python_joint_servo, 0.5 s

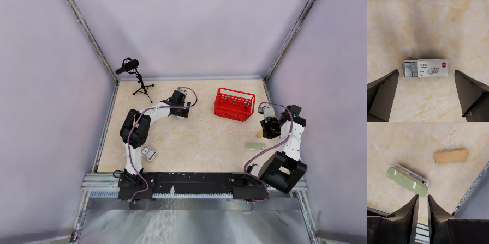R joints -31 71 57 -60 -20 -54, 223 -404 138, 40 15 -90, 43 -90 4, 14. L joints -30 116 80 -18 -6 -11, 427 73 50, 56 -20 -81, -31 -95 2, 87. Camera -159 18 973, 49 3 -87, 0 -100 -3
right.servo_j([-0.544, 1.235, 0.998, -1.040, -0.341, -0.946])
right.gripper.move(0.014)
left.servo_j([-0.522, 2.022, 1.390, -0.307, -0.110, -0.184])
left.gripper.move(0.087)

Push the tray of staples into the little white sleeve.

right.servo_j([-0.313, 1.387, 1.295, -1.213, -0.366, -0.959])
right.gripper.move(0.028)
left.servo_j([-0.523, 2.027, 1.351, -0.263, -0.126, -0.190])
left.gripper.move(0.088)
